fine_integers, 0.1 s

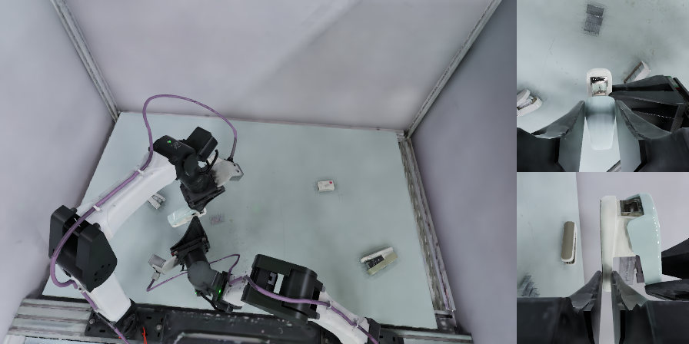R 267 162 109, 86 52 1, 1 -2 100, 9. L 302 145 162, 11 -22 -97, -86 -50 2, 28. Camera -84 -28 938, 54 2 -84, 7 -100 2
26678,16221,10922,9191,15878,16185,908,30155,14497,16203,25909,-14817,3110,2781

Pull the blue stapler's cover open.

26715,16147,10642,9192,15981,15967,0,28109,17169,19711,25859,-15028,2834,2360
